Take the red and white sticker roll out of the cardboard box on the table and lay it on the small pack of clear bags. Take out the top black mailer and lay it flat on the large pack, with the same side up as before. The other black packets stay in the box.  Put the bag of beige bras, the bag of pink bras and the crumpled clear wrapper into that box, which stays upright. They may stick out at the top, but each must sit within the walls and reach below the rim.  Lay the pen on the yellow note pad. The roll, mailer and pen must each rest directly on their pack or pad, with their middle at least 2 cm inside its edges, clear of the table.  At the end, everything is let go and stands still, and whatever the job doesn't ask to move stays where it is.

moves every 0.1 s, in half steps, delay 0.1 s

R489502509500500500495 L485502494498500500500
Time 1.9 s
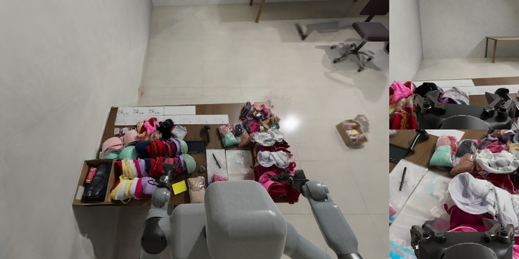C562 R622776317477582552591500541090e636684192 L457769347512522597599502487089e436753187

R478502517500500500495 L471504486496498499500
R451504536502498502486e527484542 L439508472492496501500
R433506550504498502488e537482561 L420510462490496501500e460454465
R408514561502496500476 L389514452488494502500e455442458
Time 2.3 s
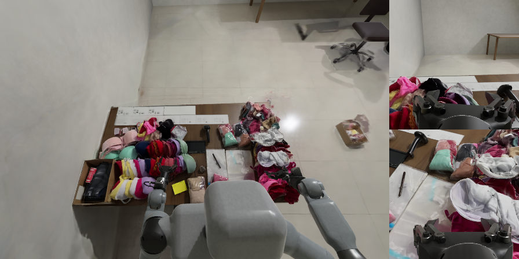C562 R616777324477581554592500539078e640685199 L447770342511527596599500489089e433748183

R392516571502496502481 L376516444486496502500
R376520573503496504470 L366516441484494502500
R374524569506496503479e545504637 L362518440483492504500
R366536554504494502480e535498650 L363520438481492504500
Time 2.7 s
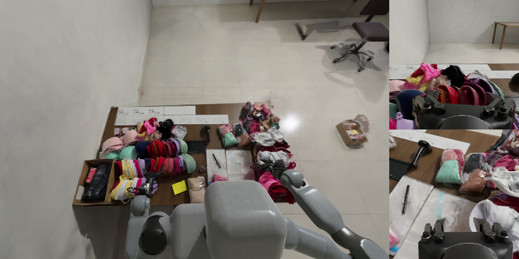C562 R596780339478579557593499537046e648687219 L423773331508536593600499492089e426737175

R364552535502492502490 L363522438482492502500
R363562519499494504494 L363520438484492502500
R364568507500494502500 L363522438484492502500
R368572495500494502500 L361522438482492502500
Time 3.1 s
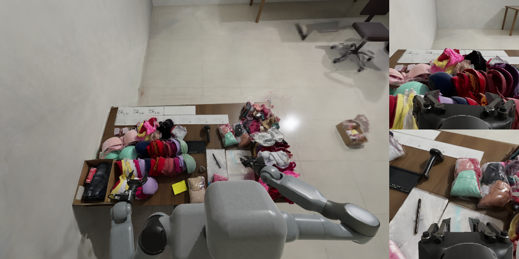C562 R573790346477577560593499537036e650689248 L397777319504547588600499496089e421728172

R373576486500494502500 L361520438482492502500
R391572484498494502500 L363520436482492502500
R399566483498494502500 L363520436482492502500
R421552490 L363520436484492502500
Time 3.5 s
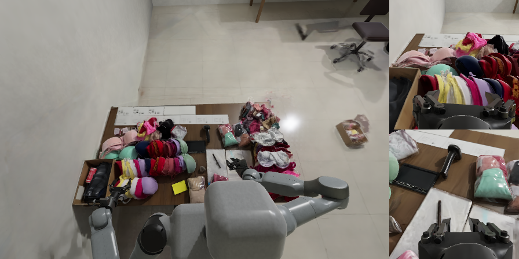C562 R553802346475575561592499538036e644696274 L371780307500558582600499500089e413721172

R431546487 L361520436484492500500
R451532492500498500500 L363520436484492500500
R462522495 L363516438484492502500
R480512497 L378516442484492500500e450464528
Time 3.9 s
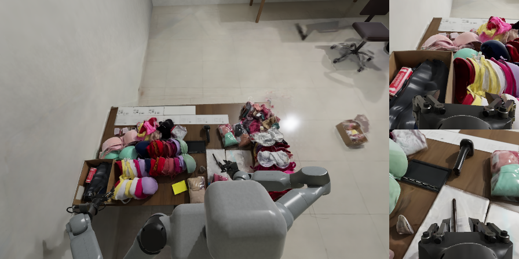C562 R543808344475576560592500539036e638702286 L345784296497566575600500504089e404715176

R492504499 L388516445486494500500
L409514456488494500500
L422512462490494501500
L447508473494496501500
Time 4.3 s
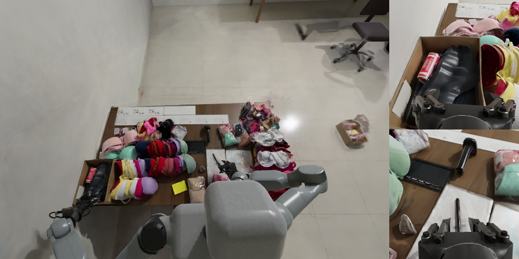C562 R542809344474576560592500540036e637703287 L327787287495572569600500507089e396710182

L458506479
L479504487
L493502495
hold
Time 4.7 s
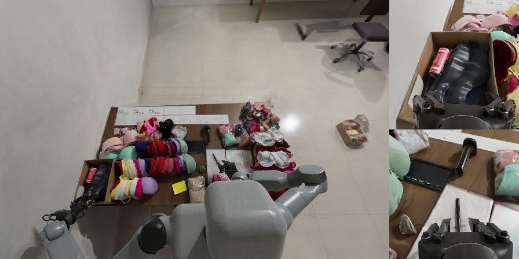C562 R542809344474576560592500540036e637704288 L322787285494573568600501509089e394709184

hold
R497516506
R494530513
R487550521
R483562526
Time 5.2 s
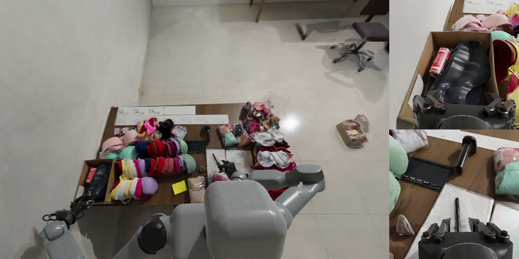C562 R541814347475575560592500539036e634706290 L322787285494573568600501508089e394709184

R483568526
R483566524
R486550518500500500500
R488536513
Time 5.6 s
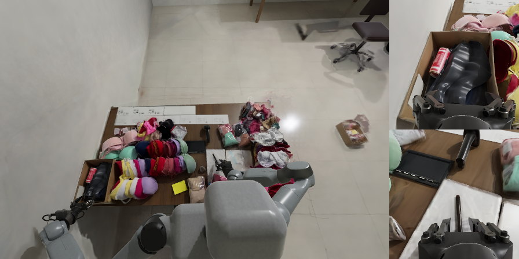C562 R539826352475575561592499539036e629712295 L322787285494573568600501508089e394709184

R493518505500500500464
R498508502500500500464
R498502500500500500474
R500500500500500500491
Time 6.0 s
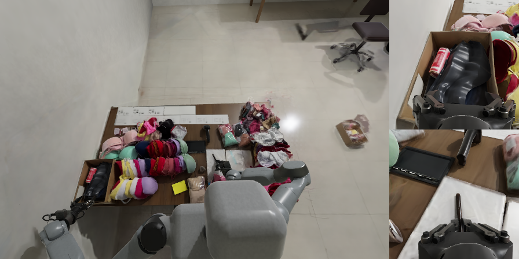C562 R538828352475575561592499539009e627714296 L322787285494573568600501508089e394709184

R500500500500500500491
R500500500500500500491
R501484496
R503470492
R507440489
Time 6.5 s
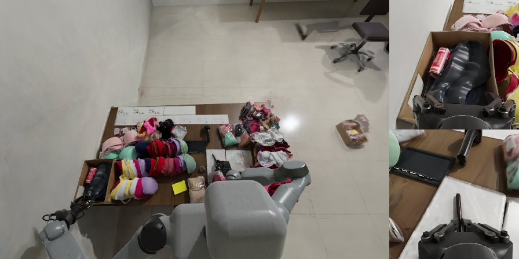C562 R538826351475576560592500539009e628712295 L322787285494573568600501508089e394709184

R512418485
R510414487
R509422489
R509442491
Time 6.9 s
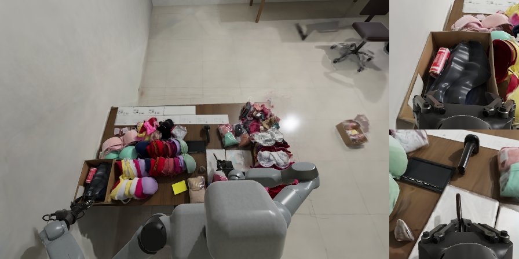C562 R539812348475576560592499539009e633706292 L322787285494573568600501508089e394709184

R507458495
R504478499
R502490500
R502498500
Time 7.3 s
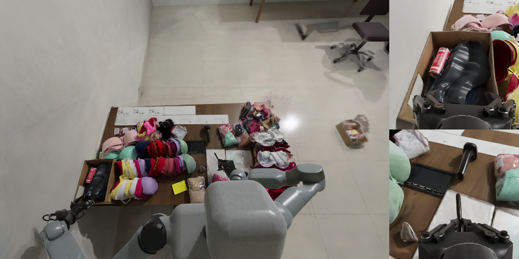C562 R540806347475575561592500539009e635704289 L322787285494573568600501508089e394709184

R502498500
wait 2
R491498491500496500491
R480498479500490500491
R457502454500480500491
R440502436500474500491
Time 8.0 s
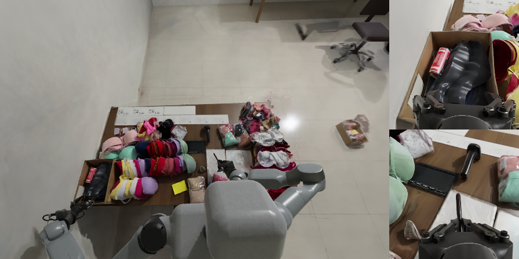C562 R537806344471575560590499545009e635704290 L322787285494573568600501508089e394709184

R419504409498464502491
R406504397498458502491
R401506391496458499491
R397504390496456499491
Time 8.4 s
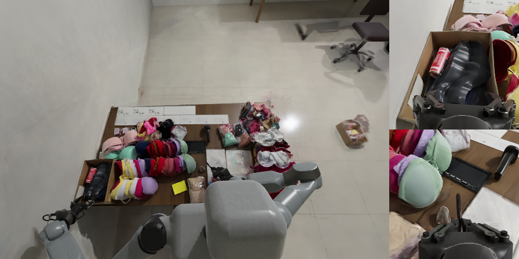C562 R520806327457575550575499566009e631706294 L322787285494573568600501508089e394709184

R388502397498454502491
R385502403498452502491
R375502418498458502491
R369502435500464502491
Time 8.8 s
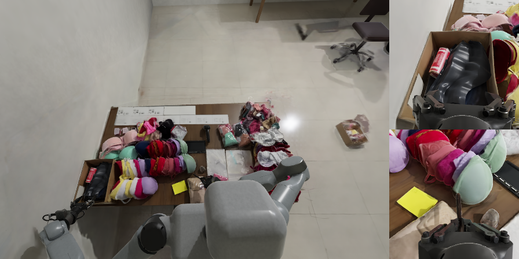C562 R499807309445576534552500585009e619712304 L322787285494573568600501508089e394709184

R362502456502468502491
R361502468500472502491
R374502480500476502491
R387502484500476502491
